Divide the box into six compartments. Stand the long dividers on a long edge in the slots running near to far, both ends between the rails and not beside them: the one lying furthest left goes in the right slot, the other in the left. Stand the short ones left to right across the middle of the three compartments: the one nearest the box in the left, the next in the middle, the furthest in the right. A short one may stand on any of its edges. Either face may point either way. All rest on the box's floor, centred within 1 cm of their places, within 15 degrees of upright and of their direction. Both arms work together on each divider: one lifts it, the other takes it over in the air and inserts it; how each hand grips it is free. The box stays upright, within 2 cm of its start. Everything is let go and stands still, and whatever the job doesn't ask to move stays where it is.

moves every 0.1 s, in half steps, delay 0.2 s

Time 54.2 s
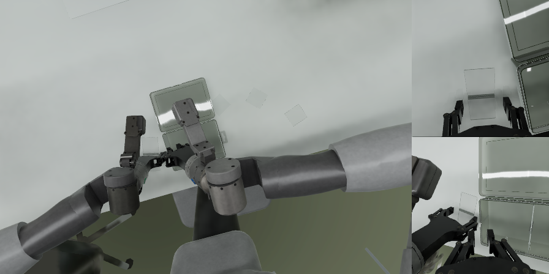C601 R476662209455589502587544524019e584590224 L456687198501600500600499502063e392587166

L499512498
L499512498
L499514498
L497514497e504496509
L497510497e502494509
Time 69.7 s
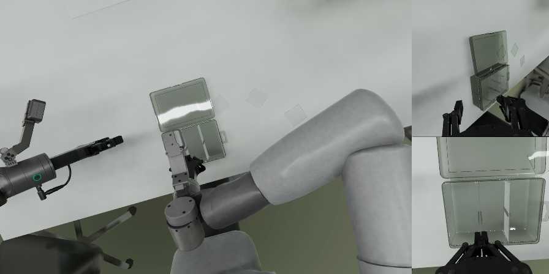C601 R485675200494598520596500527001e549585232 L442656216568571521568429519065e379571137

R499484504
R499492502
R499496502
hold
hold
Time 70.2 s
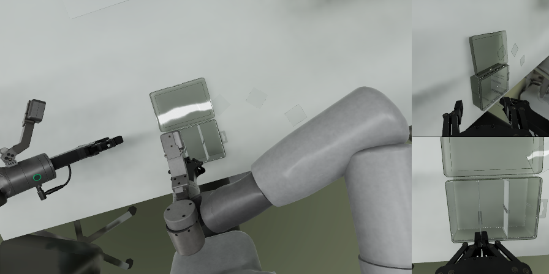C601 R484672199494598519596501527001e549584232 L442656216568571521568429519065e379571137

R498498501
R498496501
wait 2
R499504498
R499508498
R499512498
R497514497
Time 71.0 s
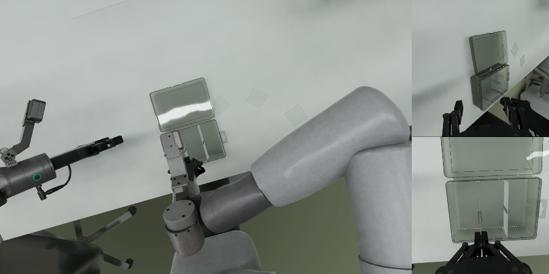C601 R484672200494598519596501527001e549584232 L442656216568571521568429519065e379571137

R495510497
R495506497
R495502497
R495502497
R495502497
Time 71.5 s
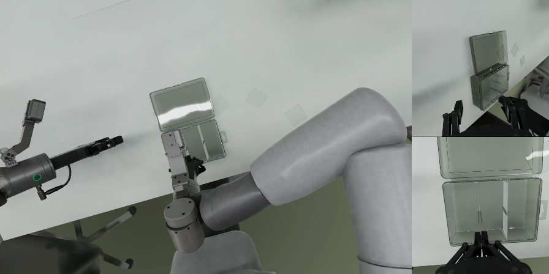C601 R485674200495598520596500527001e549584232 L442656216568571521568429519065e379571137

R495502497
R497502497
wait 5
R499502498
hold
hold
hold
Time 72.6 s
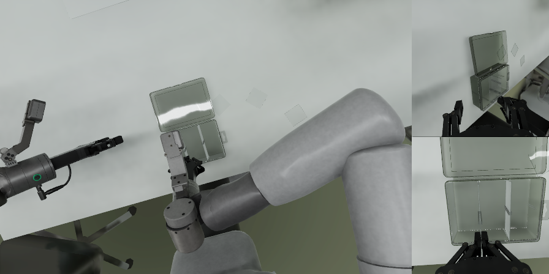C601 R484674199494598519596501527001e549585232 L442656216568571521568429519065e379571137

hold
R500502500
R500506500
R500508500
R500510500
R500510500
R500510500
R501506498
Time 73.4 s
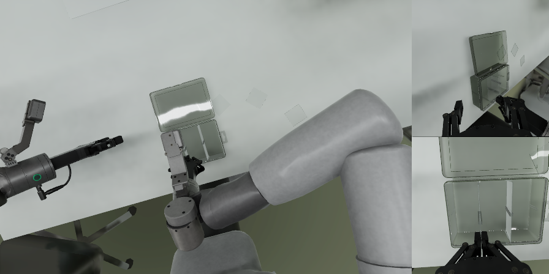C601 R484676200494598519596501527001e549585232 L442656216568571521568429519065e379571137

hold
hold
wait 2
R500508500
R500518500
R502524501
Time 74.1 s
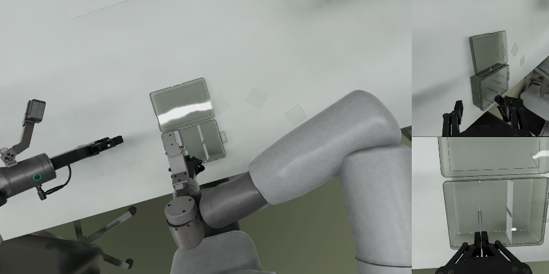C601 R484677199494598519596501527001e548586231 L442656216568571521568429519065e379571137

R502524499
R500518500
R500512500e506518491
R500506500500500500514e508514494
R506504500499502498512
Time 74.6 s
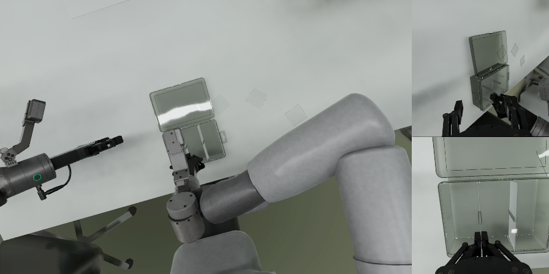C601 R483682199493598519596501528001e548588230 L442656216568571521568429519065e379571137

R507500504501502496509
R507498504
R505492503
R503486503
R503460503
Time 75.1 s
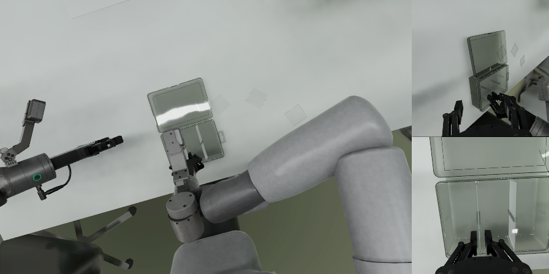C601 R483682199493598519596501527012e549589230 L442656216568571521568429519065e379571137

R503440505
R505446512500492500500
R509464515501484498500
R517482521501474496540
R519492524501466496540
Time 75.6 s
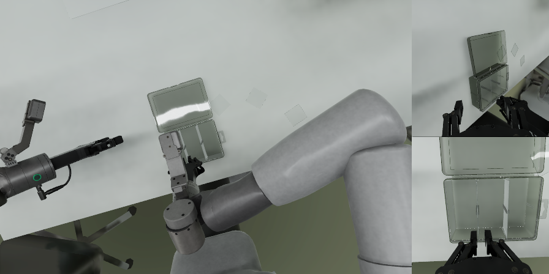C601 R484673199493598518595501531012e550585232 L442656216568571521568429519065e379571137

R522498527499462496532
R522498527499462496513
R522498527501464496500
R520498526501464496500
R522498527499462496500
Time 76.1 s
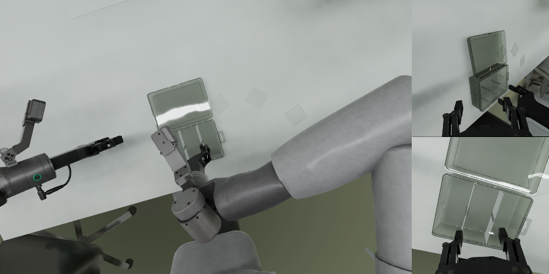C601 R489671204492599515580498560056e556576236 L442656216568571521568429519065e379571137

R521498528499462496500
R521498528501464496500
R522498527501464496500
R522498525499464496500
R522496527499464496500e524480502
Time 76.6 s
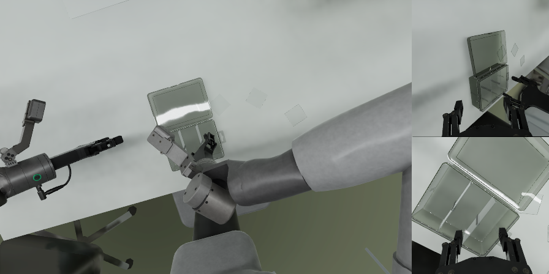C601 R494672209490599511554496584056e561568238 L442656216568571521568429519065e379571137

R521498528502464494500e525482500
R520498526501464496500
R520498526499464496500
R524498527500464494500
R521498528501464496500
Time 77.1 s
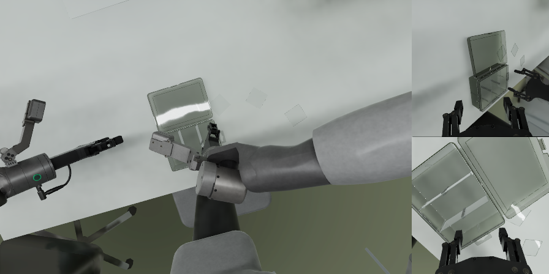C601 R498671213491599507522495597056e565562239 L442656216568571521568429519065e379571137

R522498527499464496500
R524498527500464494500
R523498529502464494500e508476500
R524498527501464496500e506476500
R525498523499466496500
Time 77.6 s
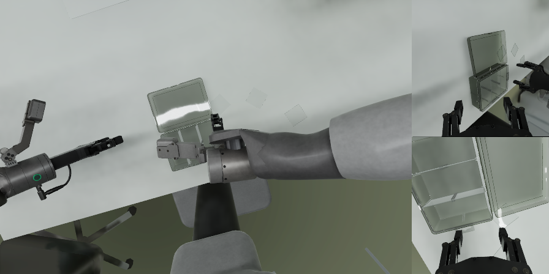C601 R504671219493600503487496599056e567555239 L442656216568571521568429519065e379571137

R524498527500464494500
R520498528500462494500
R521498528502462494500e502482499
R524498527502464494500e515492498
R522508520497468495500
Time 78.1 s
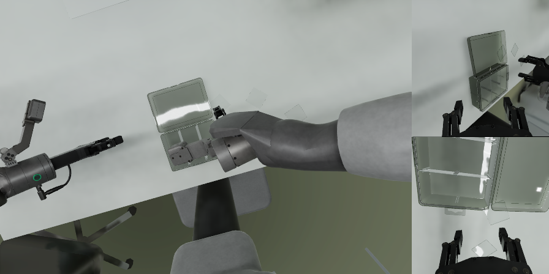C601 R509672224497600501453498588056e565547239 L442656216568571521568429519065e379571137

R521514522499466496500
R515528521501476496500e504520501
R510534511501488498500e516544502
R506536500498496499500
R502522499
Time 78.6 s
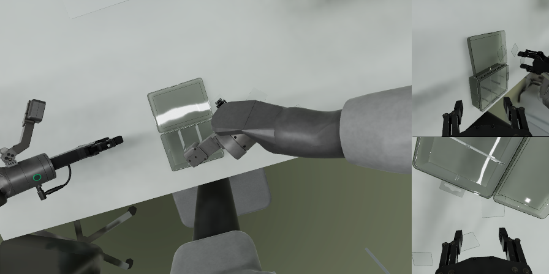C601 R513675229500600501431500572056e565547239 L442656216568571521568429519065e379571137

R502518499e519534499
R501518498e526540496
R502520494
R501516498
R500516500
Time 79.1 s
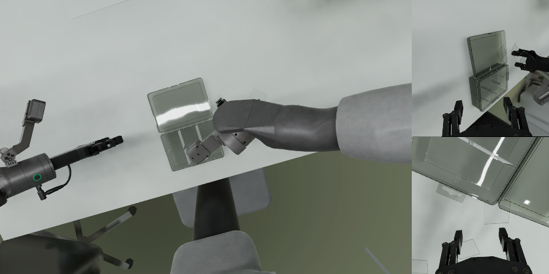C601 R514681229500600500429500571056e568556239 L442656216568571521568429519065e379571137

R498516501e518532494
R498514501e522536494
R501510496
hold
hold
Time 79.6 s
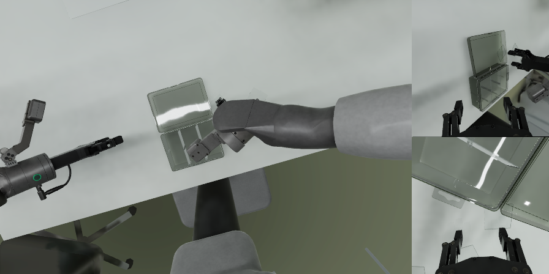C601 R514685229500600500429500571056e570562238 L442656216568571521568429519065e379571137

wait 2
R489500518
R481500532
R477498531
R483506525
R485512519e499524498
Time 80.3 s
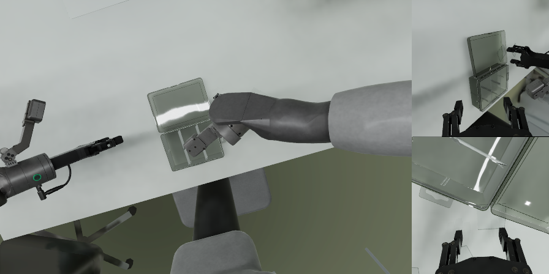C601 R512685232501600500430501571056e569563238 L442656216568571521568429519065e379571137

R491512510e505526495
R496514499
R500514500
R499516498
R496516499
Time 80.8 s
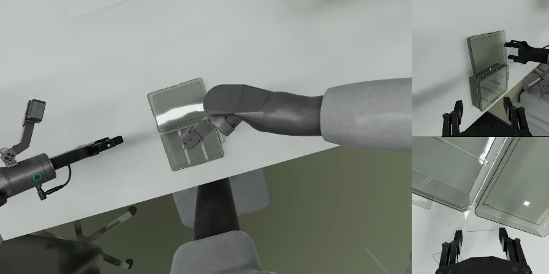C601 R510688236501600500430500571056e568566238 L442656216568571521568429519065e379571137

R496514501
R495510503
R496506501e507514496
R496504501e507514496
R499504498
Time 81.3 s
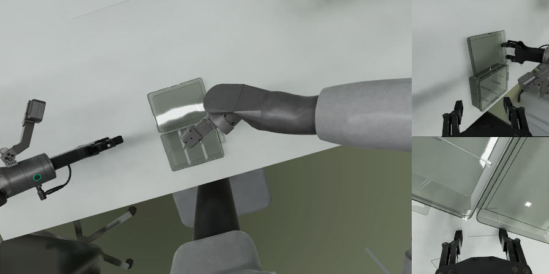C601 R510691236501600500430501571056e567568237 L442656216568571521568429519065e379571137

hold
hold
hold
hold
R500502500500498500485 L511500505
R500502500500498500485 L522500510502502499500
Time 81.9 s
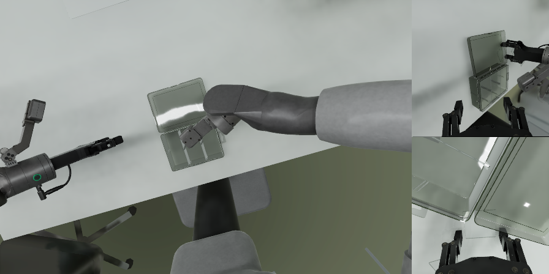C601 R509691236500600500430500571057e568570237 L442656216568571521568429519065e379571137

R500502500500498500489 L535498516504504499460
L541500517506504500460
L545498518506504500467
L545500516504504501486
R500498500 L545500516504504499495
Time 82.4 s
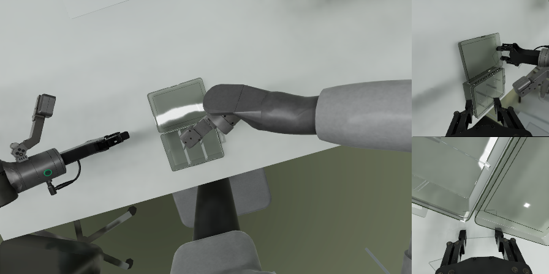C601 R509691236500600500430501571044e568570237 L449656220568570522568429516029e380573140

R500494500 L545498518506504500500
R514490504 L545500518506504502500
R525486509 L547500517504504499500
R521464508 L545498518504504499500
R507442504e533470499 L543500518504504499500
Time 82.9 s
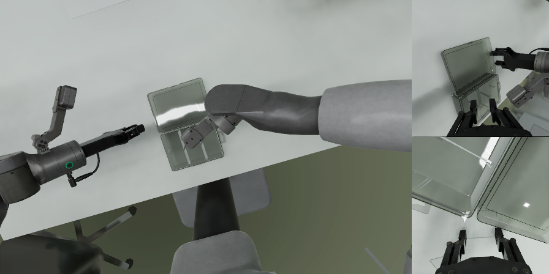C601 R511690236500600500429501571044e570568237 L460656224568569523569428510020e381577146

R499426504498508508500e554468492 L541500517506502500500e512526518
R495422503495518517500 L537500516506502502500e512526516
R497440503496516514500 L530500510
R498446508497518518500 L534498513502504499500
R498444508494524523500 L539500518504504499500
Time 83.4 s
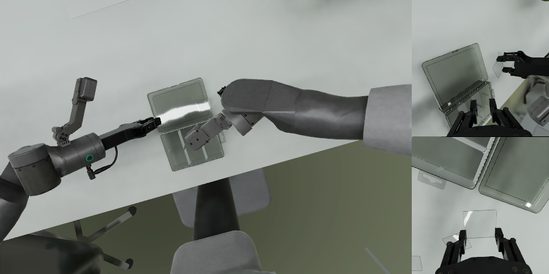C601 R513676236495600497434499576044e582562235 L469656228569569524570428506020e384582151

R500462515495530528500 L542498521506502500500
R498482516495530528500 L542498520506502502500
R504498509491530525500 L543500518506504502500
R503498511493528525500 L545500518506504500500
R505500512493528525500 L540502519504504499500
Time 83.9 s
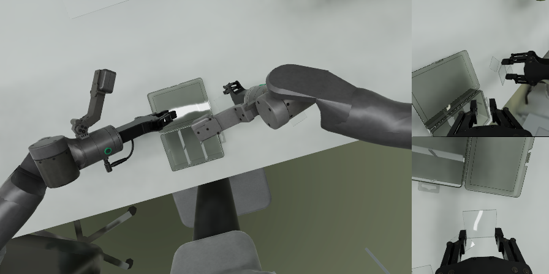C601 R513667238474596494454493589044e597561227 L479656232569568525570428501020e387585157

R506500510493530525500 L543502518504504501500
R502500509493530525500 L542502520506502502500e525528521
R501500504491530525500 L543500518506502502500e526528519
R501500504491530525500 L543500518504502499500
R503502505494528523500 L541498517504504499500
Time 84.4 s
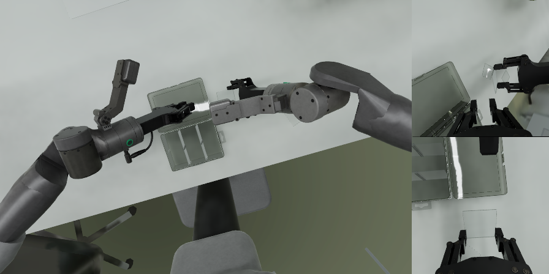C601 R513667240452588497480492598044e608564218 L489656237570567526570429495020e392590163

R503502503496518514500 L526500511
R503502503497516512500 L520500511502502501500
R498496506498516514500 L520502511504500501500
R503500503497516512500 L522502510
R501500504497514510500 L519502505502502501500
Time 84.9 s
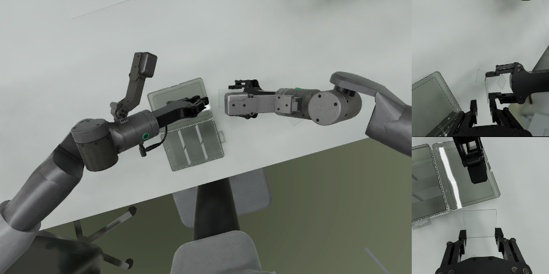C601 R513667240438578503499496600044e613566213 L497655241570566527570429492020e397593168

R501500504498508506500 L512502503
R500500506498508506500 L509502504
R500498506498512508500 L511502505
R500500506499514510500 L515502504502502501500
R501500504499512510500 L513502506
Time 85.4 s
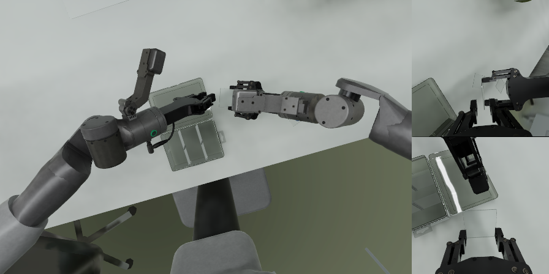C601 R513667240433574506508500600044e615566210 L501655242571565527570429490020e399594170

R501500502499508504500 L508502502
R503500505 L504500501
R501498504
R500498506
R499498504
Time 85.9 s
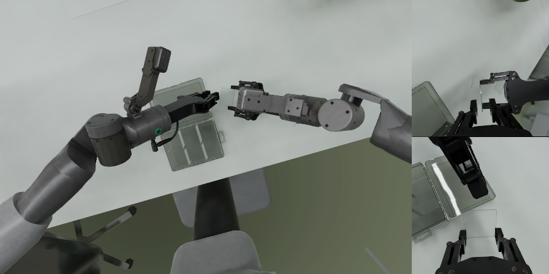C601 R513667240430571509514501599044e615567209 L503656243571565527570429489020e400595171

R499498504
hold
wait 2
L513518499
L526532496
L520526493
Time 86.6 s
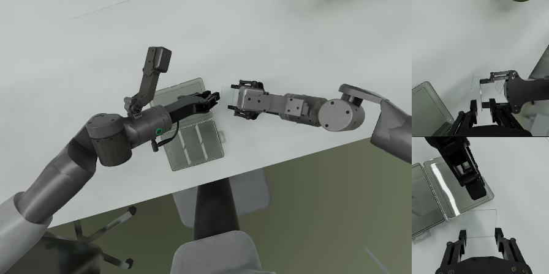C601 R513667241430571510515501599044e615567209 L503656243571565528570429489020e401595172

L519522492
L519522497
L522524494
L516516496
L507508498498500499480
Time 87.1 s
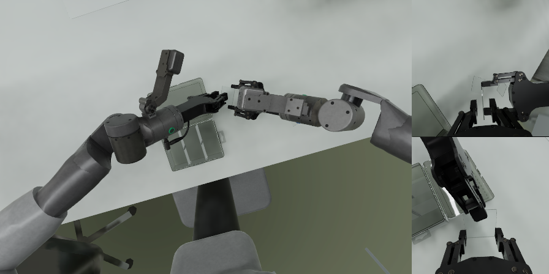C601 R513667241430571510515501599044e615567209 L508662242570565528570429489020e404598173

L502504499500500500481
L501502498500500500491
hold
hold
hold
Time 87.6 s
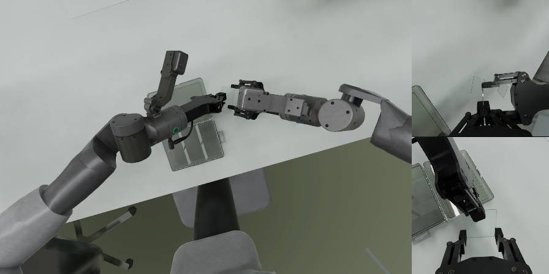C601 R513666241430571510515501599044e616567209 L510664242570565528570429489001e406599174

R500500500500498500515
R500500500500498500515
R505496497500500500511
R508492494
R509490496
R509490496
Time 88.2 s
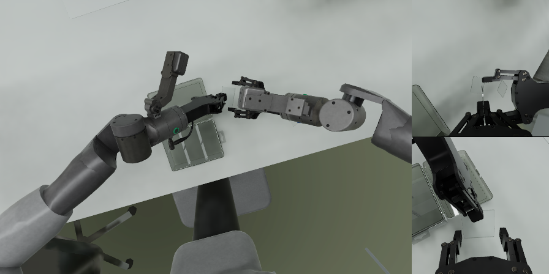C601 R514666241430571511515500599058e616566209 L510664242571565527570429489001e406599173

R510490494
R510492494
R505496495
R501498496
R499500496
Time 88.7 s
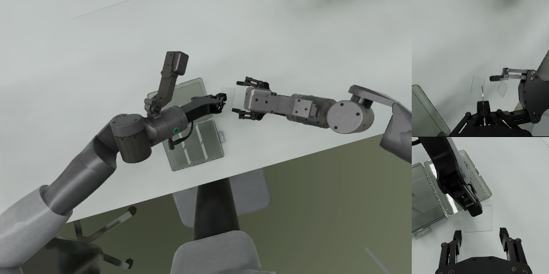C601 R516664241430571511516500599058e618565206 L510664242571565527570429489001e406599173

R501500496
R501500496
hold
hold
hold
R507492498 L494500492503506505500
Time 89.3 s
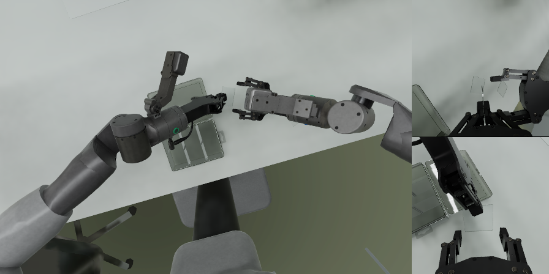C601 R516664240430571510515501599058e618564206 L510664242571565527570429489001e405599173

R516484496 L486500484504512507500
R530480496501496496500 L476500473509522513500
R539480494502492492500 L467500467514528518500
R543494493504488486500 L467500462513530520500
R542510490505482481500 L467500462514530518500
R540520488506480479500 L467498462514530518500
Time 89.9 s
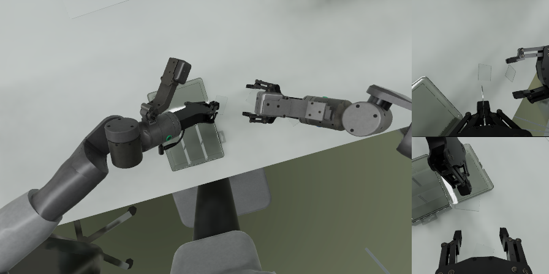C601 R523661239433574508511499599058e621561202 L505664236567571520574438472001e402595173

R541520486506480479500 L465498460513530520500
R543522485504480476500 L467498460514530518500
R543522487504478476500 L467500460514530518500
R541520486506478479500 L467500460513530520500
R539520486506478479500 L469498461513532520500
